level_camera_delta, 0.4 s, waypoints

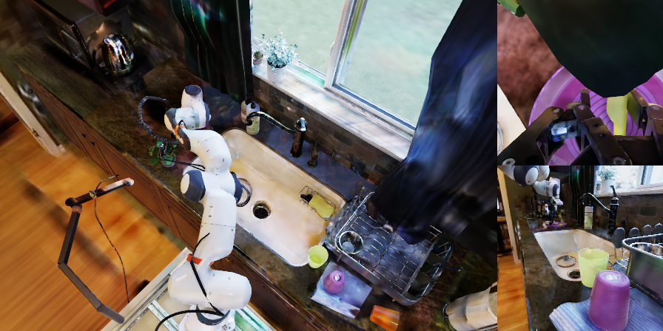R -297 1400 1074, -20 98 3, -39 -11 91, 42. Camera 1429, 0 84 54, 100 0 0

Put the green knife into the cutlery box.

R492507507502499506501
